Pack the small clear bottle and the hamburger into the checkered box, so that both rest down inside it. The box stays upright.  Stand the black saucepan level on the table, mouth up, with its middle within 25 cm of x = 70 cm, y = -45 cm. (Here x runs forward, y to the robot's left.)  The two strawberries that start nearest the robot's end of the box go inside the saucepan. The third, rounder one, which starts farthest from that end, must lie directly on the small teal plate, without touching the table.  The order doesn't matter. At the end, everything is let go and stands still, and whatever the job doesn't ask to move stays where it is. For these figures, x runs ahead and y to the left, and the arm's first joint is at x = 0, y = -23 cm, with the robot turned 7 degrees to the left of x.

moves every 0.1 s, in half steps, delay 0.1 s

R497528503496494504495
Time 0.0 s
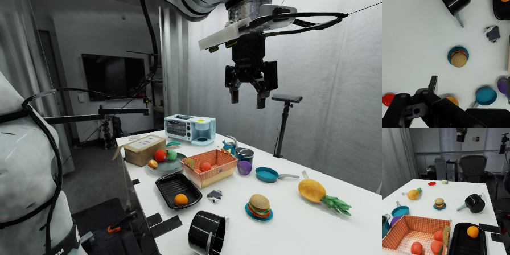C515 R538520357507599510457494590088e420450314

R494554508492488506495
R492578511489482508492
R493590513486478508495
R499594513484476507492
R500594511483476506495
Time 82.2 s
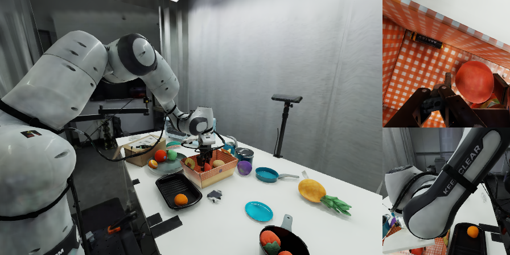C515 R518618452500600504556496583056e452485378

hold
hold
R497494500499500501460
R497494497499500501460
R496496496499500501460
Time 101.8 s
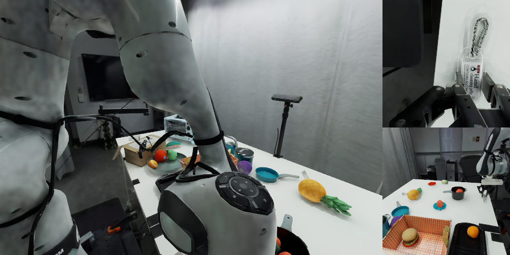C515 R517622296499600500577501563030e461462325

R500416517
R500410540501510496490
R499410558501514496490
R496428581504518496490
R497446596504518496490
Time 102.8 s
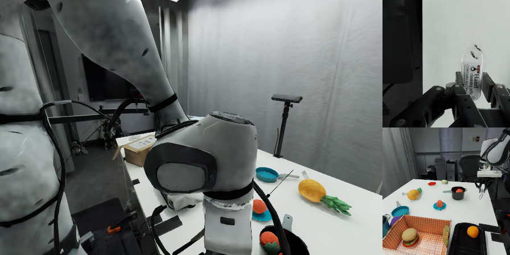C515 R516603317498600500583501555030e440452318

R507478600500518497490
R507476600500518497490
R507476600500518497490
R508474599500518497490
R511472599500518497490
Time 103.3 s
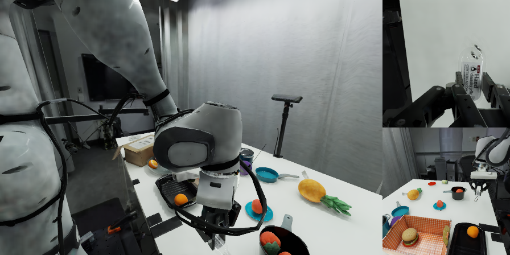C515 R516601335499600500587501548030e437451320

R511472599500518497490
R511470599499518499490
R510470600499518499490
R511470602499518499490
R510472603499518499490
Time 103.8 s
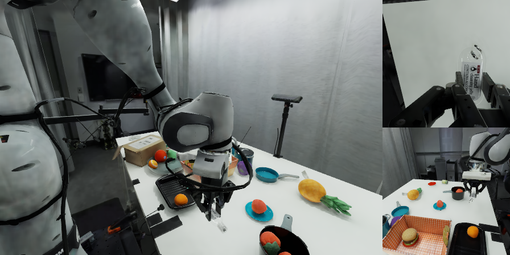C515 R516596351499600500591501542030e436451322

R508472605499518499490
R508474605499518499490
R507474606500520500490
R507476606500520500490
R507478609500520500490
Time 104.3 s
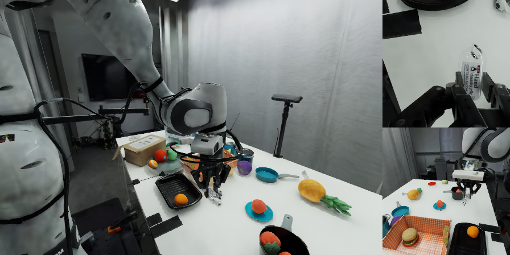C515 R516590368500600499594500535030e435451325

R507484612500520500490
R507488615501520501490
R507492615501520501490
R507494617500520503490
R507498617500520503490
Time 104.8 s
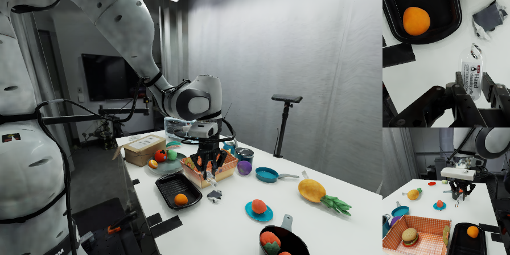C515 R516585384501600500596499527030e436452329

R504500620500520503490
R504502623500520503490
R504504623500520503490
R503508624500520503490
R503510624501520501490
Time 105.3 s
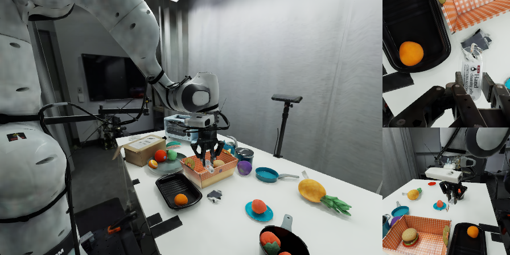C515 R516582401501600499598499519030e438454337

R501514626501520501490
R499516626500520503490
R499518629501520504490
R497520633501520504490
R497522605501516504490
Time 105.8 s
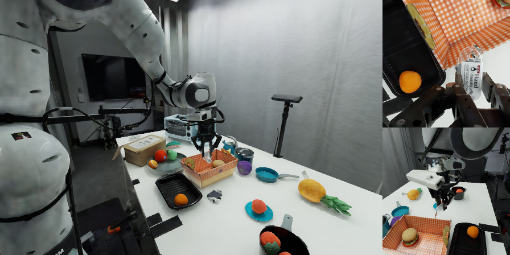C515 R517581419501600499599499511030e441457346

R497526605501516504490
R494526607501516504490
R494526613501518504490
R492526599501514504490
R490528592501514504490
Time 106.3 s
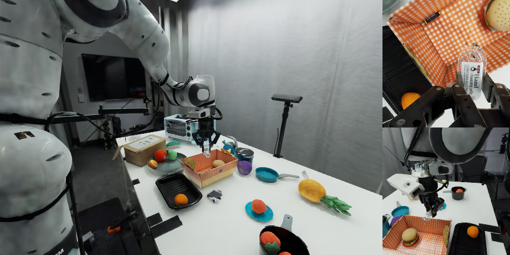C515 R517582432502600498600499505030e444461354

R490530583503514503490
R489528579504512504490
R487526575503512506490
R486526568503510506490
R487524564501510504490
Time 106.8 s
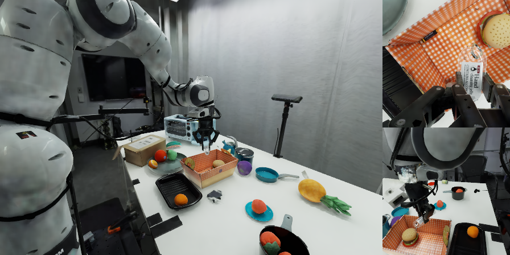C515 R518583440502600498600498502030e446465359

R484526561503510503490
R484526558504510504490
R483526557503510506490
R483524554503510506490
R483524548503508506490
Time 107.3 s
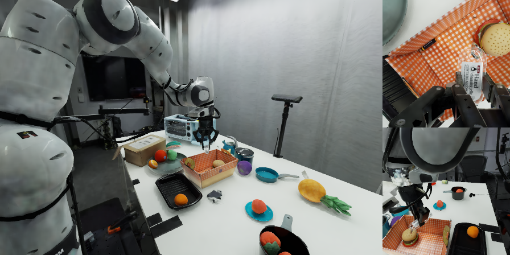C515 R518584444502600498600498500030e446467362

R482524544504508504490
R480524540504508504490
R480522537504506504490
R480522537504506504490
R480522537504506504490
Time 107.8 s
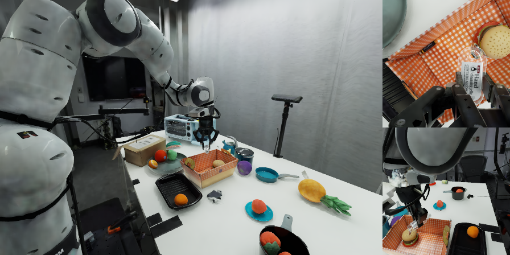C515 R518584445501600498600499499030e447468363

R484520533503506503490
R493516524
R500508514
R504502504
R506496500
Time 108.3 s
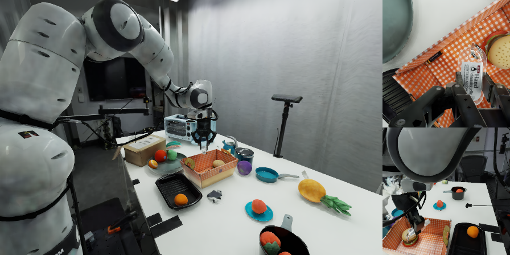C515 R515587449500600499600500496030e447470366

R504496499
R503496497
R501498496
R501498496
R501498496
R501498496
R499498496
R499498496
R497498497
R497498497
R496526496
R494556494
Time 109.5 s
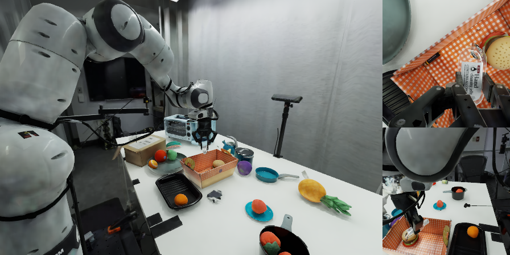C515 R516587449500600500600500496030e448471366

R494582494
R494602497
R497580503
R499582501
R500582500
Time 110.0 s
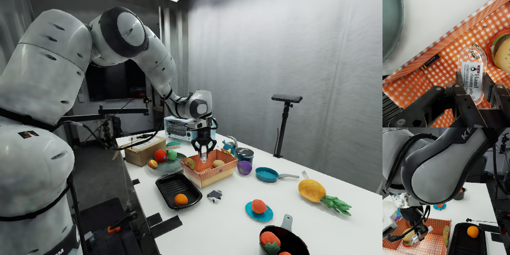C515 R516601447501600499600499495030e449474369

R497586497
R499580484501494501490
R499568476500494503490
R500552472500494503490
R499540473501494501490
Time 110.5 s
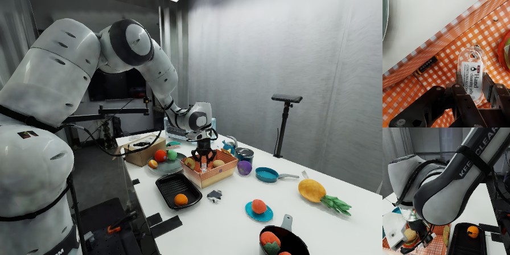C515 R515613444501600499600499494030e451478372

R497536475501494501490
R499540470500494503490
R499542467497494503490
R499542470497494503490
R497546475497494503490
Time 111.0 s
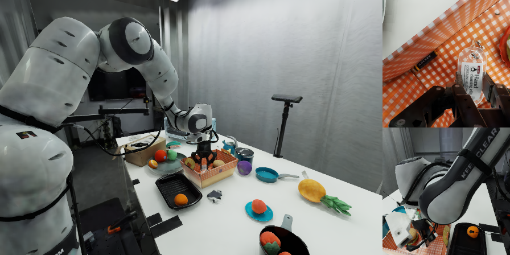C515 R515613441501600501600499494030e452477372

R497550480499494501490
R496554484499494501490
R496552490499494501490
R496542499499494501490
R497524506501494501490
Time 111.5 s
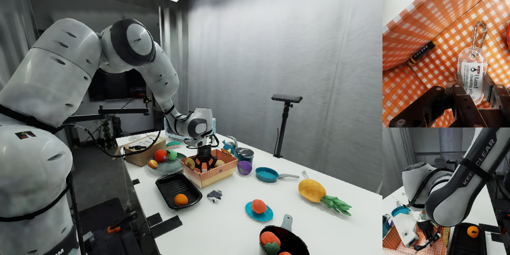C515 R515619437500600499600499494030e452478372

R500512508501494501490
R500508508501494501490
R500508508501494501517
R500508508501494501517
R501508507501496501517
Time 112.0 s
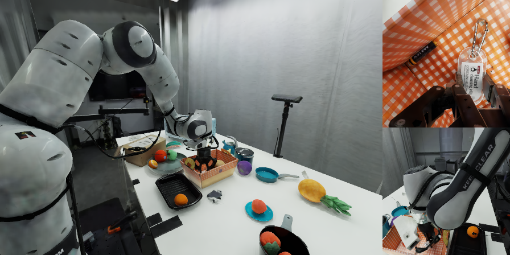C515 R515620438500600500600500496037e453479372

R504506504500498500509
R504504504
R503502503
hold
hold
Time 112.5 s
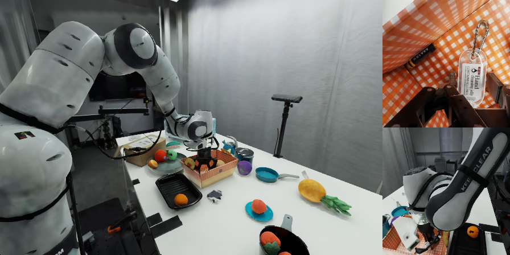C515 R515621439500600500600500497046e453479373

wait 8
R499482499
R499462499
R499438499
R497416494
R494398489
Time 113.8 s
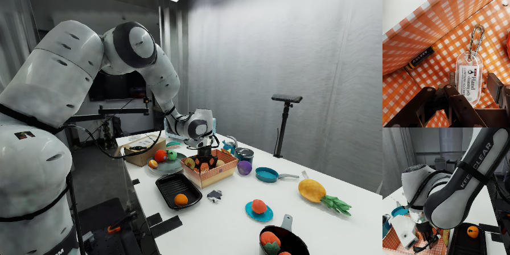C515 R516616440501600501600499497046e452477371

R492388486
R492376483
R490368479
R490364479493500501514
R492362477494502500514
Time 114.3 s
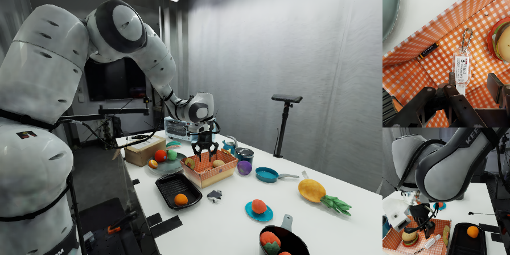C515 R516596441500600502600500498049e448470365

R492400477494504500511
R492440477493504499500
R492474477493504499500
R493494479492504500500
R493498479492504500500
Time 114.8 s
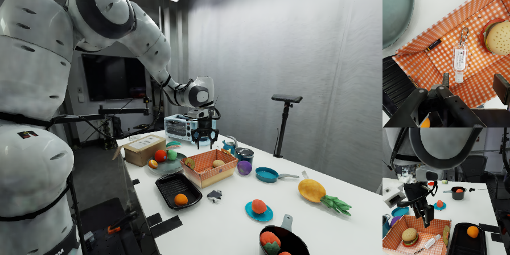C515 R516583441499600503600501499060e445465359

R496498479493504499500
R497496483494504497500
R497496489
R496494493
R496494496
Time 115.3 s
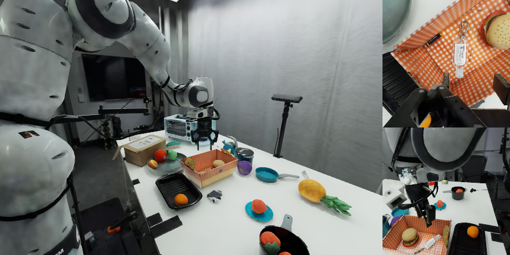C515 R515584439500600500600500497060e445464359

R497494497
R499496499
hold
hold
hold
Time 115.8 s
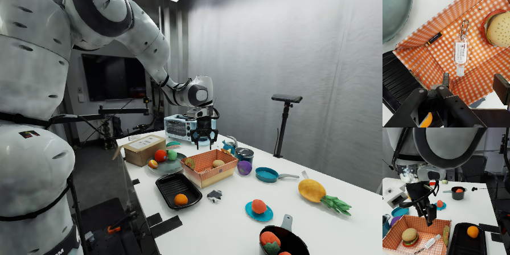C515 R515583438500600500600500497060e444464358

hold
hold
hold
hold
hold
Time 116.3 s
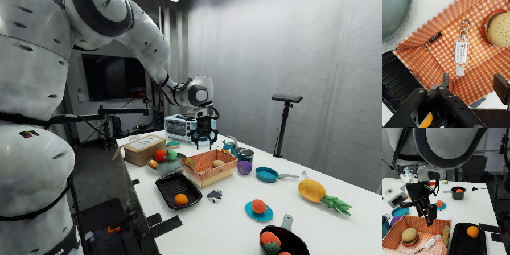C515 R515583438500600500600500497060e444464358

hold
hold
hold
hold
hold
